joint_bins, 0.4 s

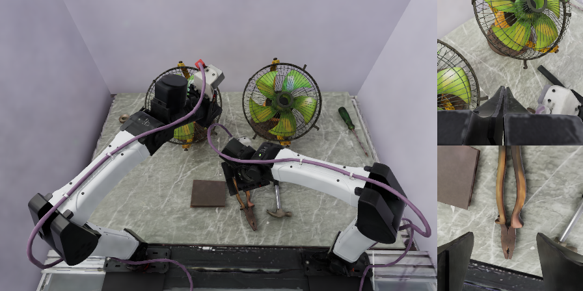R joints 57 95 74 -50 14 36, 206 -30 114, 38 13 -91, 31 -95 0, 72. L joints -34 78 81 -23 9 3, 336 50 336, 68 -65 -33, -69 -73 1, 0. Camera -162 24 872, 57 4 -82, 2 -100 -3

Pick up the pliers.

114 174 161 95 93 119 207 128 128 128 128 128 128 0
